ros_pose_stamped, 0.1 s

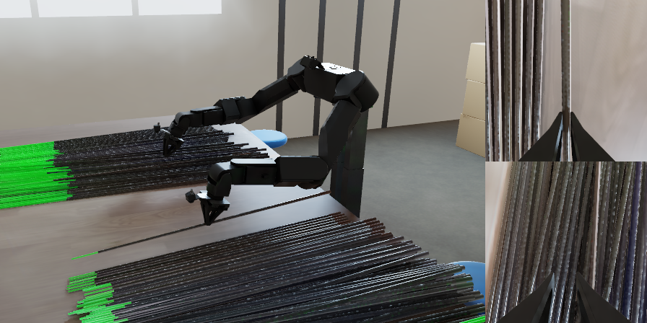R 618 -323 105, 50 4 -87, 8 -100 -1, 24. L 605 302 69, 27 -3 -96, 19 -98 8, 8. Camera 987 1688 805, -32 -88 -34, -94 34 0
right_pose: {position: {x: 0.6180, y: -0.3226, z: 0.1048}, orientation: {x: -0.965, y: -0.035, z: -0.259, w: 0.014}}
right_gripper: {position: 0.0237}
left_pose: {position: {x: 0.6052, y: 0.3018, z: 0.0690}, orientation: {x: 0.986, y: 0.099, z: 0.133, w: 0.028}}
left_gripper: {position: 0.0080}

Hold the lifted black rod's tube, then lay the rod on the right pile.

right_pose: {position: {x: 0.6136, y: -0.2938, z: 0.1134}, orientation: {x: -0.962, y: -0.065, z: -0.265, w: 0.020}}
right_gripper: {position: 0.0275}
left_pose: {position: {x: 0.6042, y: 0.2981, z: 0.0780}, orientation: {x: 0.980, y: 0.127, z: 0.140, w: 0.057}}
left_gripper: {position: 0.0000}
